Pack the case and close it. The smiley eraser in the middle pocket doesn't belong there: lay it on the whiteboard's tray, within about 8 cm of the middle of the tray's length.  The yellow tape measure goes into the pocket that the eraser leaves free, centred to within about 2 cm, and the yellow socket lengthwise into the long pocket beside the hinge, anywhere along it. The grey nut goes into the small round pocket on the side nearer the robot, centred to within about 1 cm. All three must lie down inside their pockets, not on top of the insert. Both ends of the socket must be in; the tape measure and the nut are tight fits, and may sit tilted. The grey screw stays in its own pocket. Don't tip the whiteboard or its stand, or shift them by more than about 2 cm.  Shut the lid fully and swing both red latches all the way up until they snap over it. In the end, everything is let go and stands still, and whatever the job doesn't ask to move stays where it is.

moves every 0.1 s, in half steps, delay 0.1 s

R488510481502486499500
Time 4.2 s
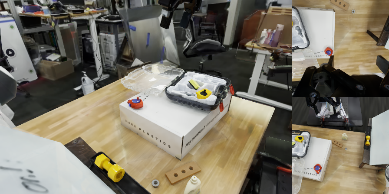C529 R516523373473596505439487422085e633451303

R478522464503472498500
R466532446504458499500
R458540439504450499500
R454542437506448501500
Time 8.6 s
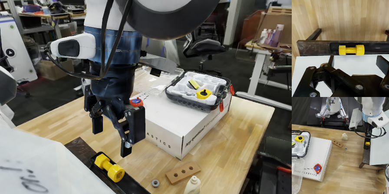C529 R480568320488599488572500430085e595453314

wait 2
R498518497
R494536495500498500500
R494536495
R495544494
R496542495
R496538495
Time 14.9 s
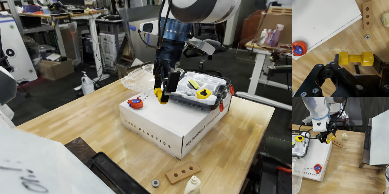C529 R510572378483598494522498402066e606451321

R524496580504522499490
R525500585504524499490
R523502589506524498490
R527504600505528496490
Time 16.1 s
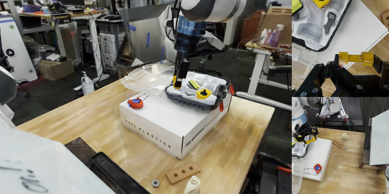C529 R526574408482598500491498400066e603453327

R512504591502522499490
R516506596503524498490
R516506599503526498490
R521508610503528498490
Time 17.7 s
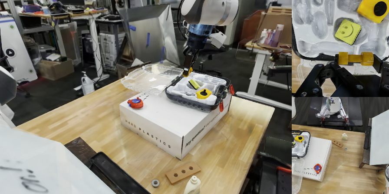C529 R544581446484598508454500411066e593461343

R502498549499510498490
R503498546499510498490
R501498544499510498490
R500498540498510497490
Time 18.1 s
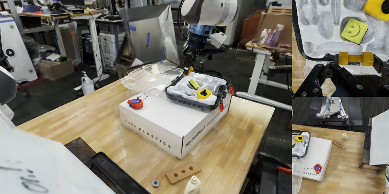C529 R545581450484598509451500413066e592462345

R500496540498510497490
R500496540498508497490
R501496537496508498490
R500496533496506498490
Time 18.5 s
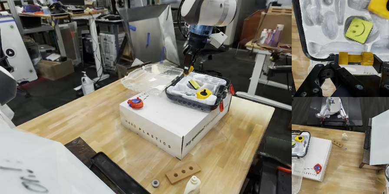C529 R546582452485598510449501414066e591463347

R498496530496506498490
R495496524496504498490
R494494522
R493494520
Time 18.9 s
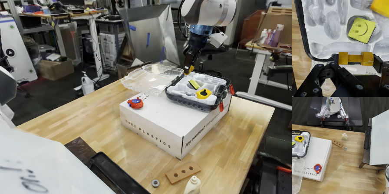C529 R546582453485598510448500414066e590464348

R493494520
R496494521
R496496518
R497496512
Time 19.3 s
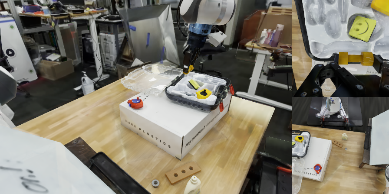C529 R546581455485599508447499415066e590465349

R499498506
hold
hold
R502498496
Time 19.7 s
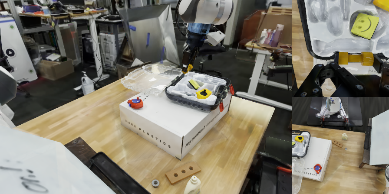C529 R545581457486599508447499415066e589465349

R502498496
R502498496
R502498496
R502498496
R502498496
R502498496
R502498496
R502498496
R502498496
R502498496
R502498496
R502498496
R502520496
R500540497
R499540498
R494548505
R490550513
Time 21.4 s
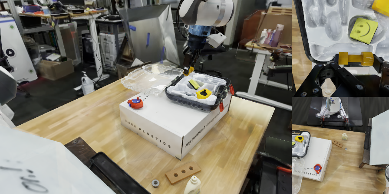C529 R547585454487599506447498415066e589466350

R488552514505500504490
R488542517505500504490
R488540517505500506490
R488534517505500506490
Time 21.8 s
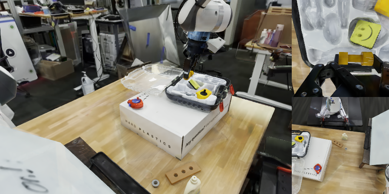C529 R547589454488599507447499415066e587467351

R488534517505500506490
R489534516505500506490
R489534516505500506490
R489536516504498505490
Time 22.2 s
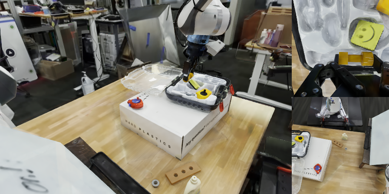C529 R547592454488599507446499416066e586468352

R489532516504498505490
R489526516504498505490
R492524516504498505490
R492524516504498505490
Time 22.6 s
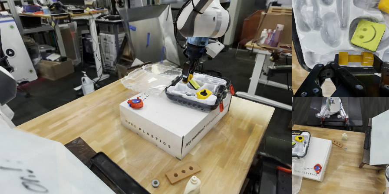C529 R546593454488599507446500416066e586469353

R492524516504498505490
R492524516504498505514
R495520514502498503513
R496514511502500503513
R495504509501500502508
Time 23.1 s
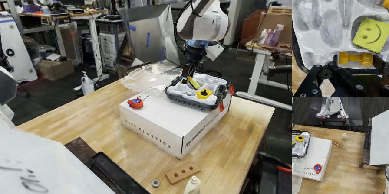C529 R546597455486599508447500415079e585470354

R492494509
R492490506
R494490502
R499496498
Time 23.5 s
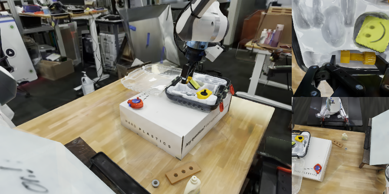C529 R545596457486599510447500415079e585471354

R501498494
R501500494
R501500494
R501500494
R501500494
R501500494
R502498496
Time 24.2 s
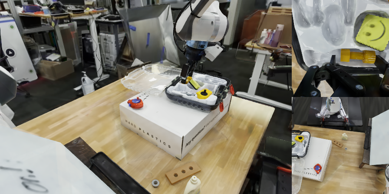C529 R545596456486599509447500415079e585471354

hold
hold
hold
R502468499499492498500
R502440499496482498500
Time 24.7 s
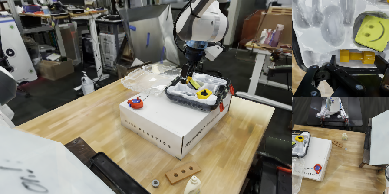C529 R545596456486599508447499415079e586470354

R503408500495468494500
R508388501494458492500
R512404499494450489500
R514428495494446489500
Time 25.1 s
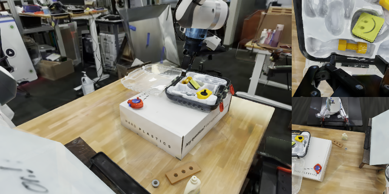C529 R544583456486599502461497408079e588468352

R512462493493444488494
R510486493493442488494
R506500495493440488492
R505506496493440488500
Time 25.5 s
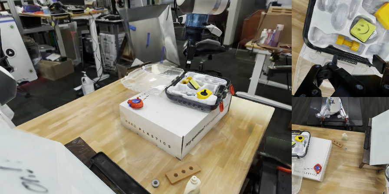C529 R545577453491599495487493401073e590466352

R504510502492440486495
R502510503492440486500
R502510506493440488495
R502510506493440488500
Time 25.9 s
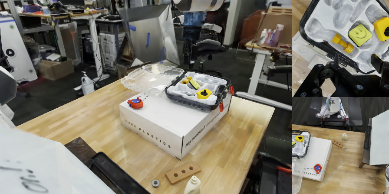C529 R545576450498599488515488402067e589468354

R502510506493442488494
R502508506493442488500
R502508506493440488494
R502508506493440488500
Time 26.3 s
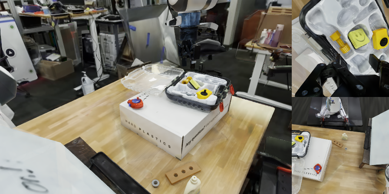C529 R545577448506599484540483410060e587470356

R502508506493440488494
R500508507493440488500
R500508507493440488494
R500508507493440488500
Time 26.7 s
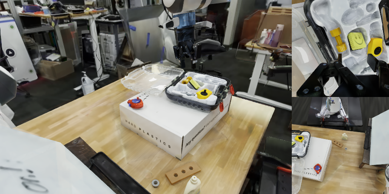C529 R545576447516597483563477426054e586472357

R502506506491442489495
R501506504490442487500
R501506504490440487494
R498506504493440488500
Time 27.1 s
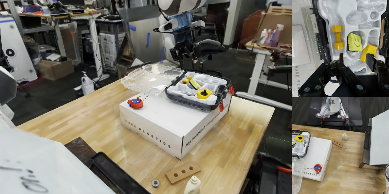C529 R545576446525595484579470447049e584473357

R498508504493440488494
R497506502493440488500
R497506500491440489494
R497506500491442489500
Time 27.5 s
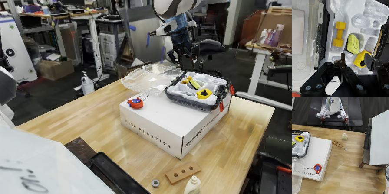C529 R545576445533594488589465472042e583473357

R498506501491450489500
R500506500494456489500
R501508502497470492500
R501508502498480494500
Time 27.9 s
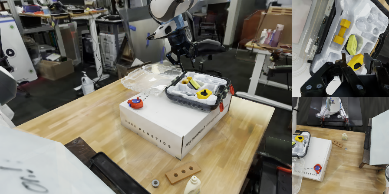C529 R544576444539592492592461492039e582474356

R503510500499488496500
R504510502500490497500
R502510503500492497500
R502510503500492497500
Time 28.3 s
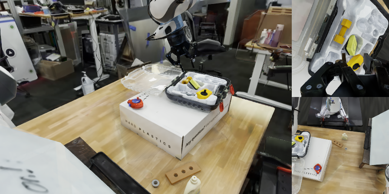C529 R545576444539592492592460494039e582474356

R501510502500494497500
R500508500
R498504501
hold
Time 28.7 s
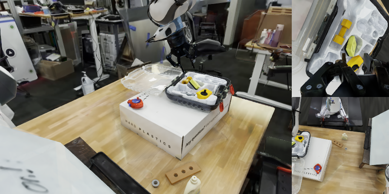C529 R545577444541591493591458497039e581474356

hold
hold
hold
R506520501
R516540498501498502500
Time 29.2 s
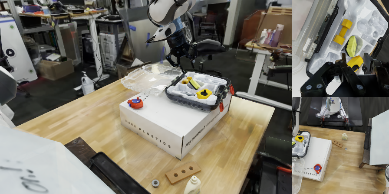C529 R545577445541591494591459497039e581474356

R524556495
R529562495498498501500
R530556497
R527548499
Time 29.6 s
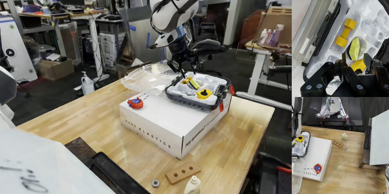C529 R547585443541591494591459498039e581474357

R521536501
R516528501
R511516501
R508508501
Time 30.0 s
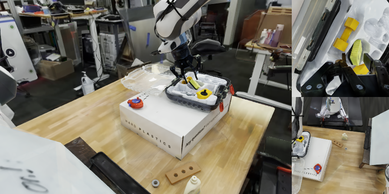C529 R550590443541591494591459499039e582475358

R507506502
R507504502
R510502503
R514500502
R518496501
R520490500
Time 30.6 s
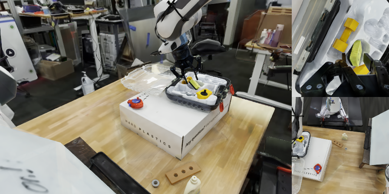C529 R550590444540591494591459499039e582475358

R525486496
R526482495
R526478495
R525476493
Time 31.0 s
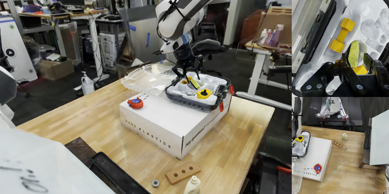C529 R552589444541591493591459499039e583474358

R527476492
R527476492
R522482493
R518488494
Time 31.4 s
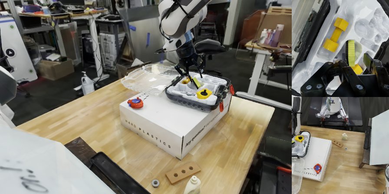C529 R555587443541591494591459499039e584473357

R515496493
R515504493
R514510495
R512512496
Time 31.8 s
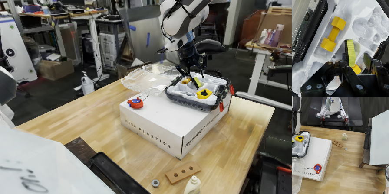C529 R556589443541591494591459499039e585472356

R510508497
R506504498500500500494
R503504500500500500494
R496504501502502499488
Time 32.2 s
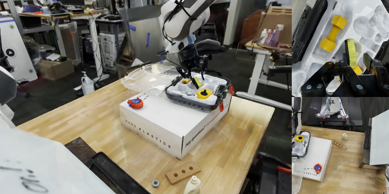C529 R557590442540591493591459499033e585472356

R490504503502502499493
R491504502502502499486
R492504503502502499492
R494502505502502499493
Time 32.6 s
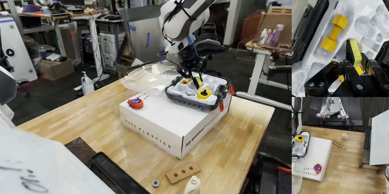C529 R556590442540591494591460500017e585472356

R495502504
R495502504
R495502504
R496500505
R496500505
R496500505
R498500504
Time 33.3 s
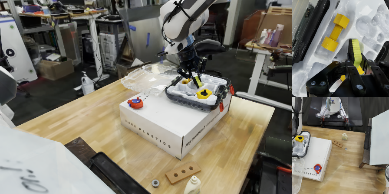C529 R556591442541591494591459499017e584472356

R498498504500500500483
R500498503500500500483
R501498502500500500485
R502498499500500500487
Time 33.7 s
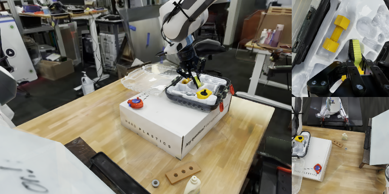C529 R555591443540591494591459499014e584472356

R502498499500500500487
R503498498500500500487
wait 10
R500470497
R499440498
R495396494497502500490
R490360487
R471362452489512496490
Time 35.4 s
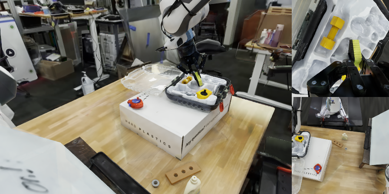C529 R555581443541591494591459497014e586470354

R449380418481520495490
R436424398478526494490
R428462394476528495490
R433486400476528495490
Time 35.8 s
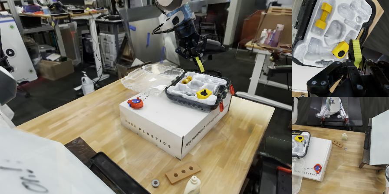C529 R550565431544589484589455491014e587467350

R448496426480522497490
R448498432482524496490
R444496427480526497490
R438494416478528497490
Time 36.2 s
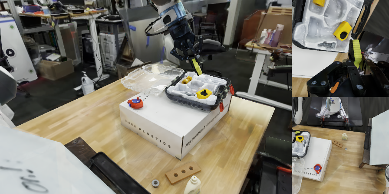C529 R545563419544586473586451484014e585467349

R443496433482522499490
R442494431483522498490
R440494425480524497490
R436492413478526497490
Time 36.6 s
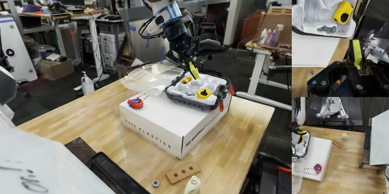C529 R540562409542582462582447478014e583468349

R444494430480520497490
R442494431482522496490
R440492425480524497490
R434492414479526496490
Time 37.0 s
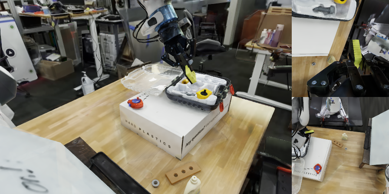C529 R534561398540578452578443473014e582469349

R445492431480520497490
R444494427480520497490
R441494424480522497490
R436492413479526496490
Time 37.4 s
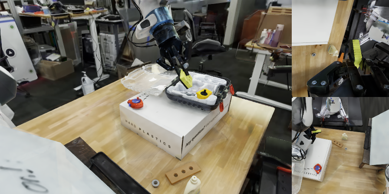C529 R528560388537574443573440469014e580469348

R447494427482520496490
R449496423480520497490
R448496416480522497490
R445496406478524497490
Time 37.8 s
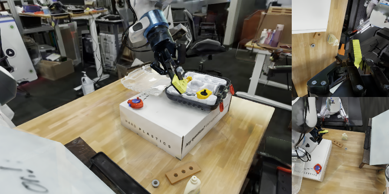C529 R521560378532569435568436466014e579470348

R455496421480520497490
R455496419482520496490
R451496414482522496490
R447496405480524497490
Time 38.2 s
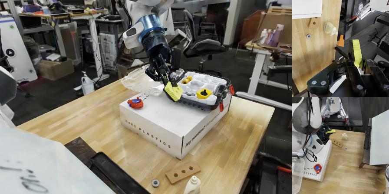C529 R515560367528563428563431464014e578470347

R455496421484520499490
R453498420484520499490
R449498418487522500490
R444498407484526499490
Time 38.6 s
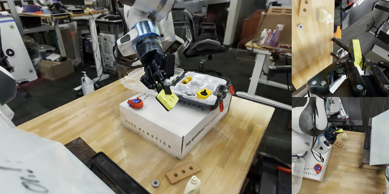C529 R510560356524557421557426464014e578470346

R453498423488522501490
R453496420487522500490
R452496418487524500490
R446496410486526498490
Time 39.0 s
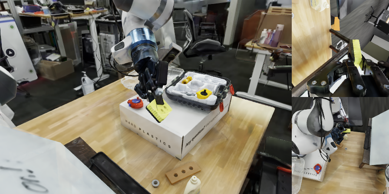C529 R504561345518551416552423464014e577469344

R456496426490522500490
R455496421490522500490
R452494418487524500490
R447494412486526498490
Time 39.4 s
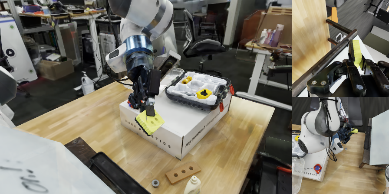C529 R498562335511546412547420464014e577468342

R446498407486526498490
R446502407486526498490
R456500423489524499490
R464512437492520499490
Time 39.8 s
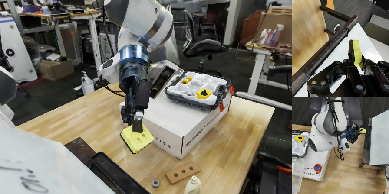C529 R491563322504540408542416465014e576467339

R472520451493516500490
R477524460494514502490
R479516473497512502490
R481518479497508502490
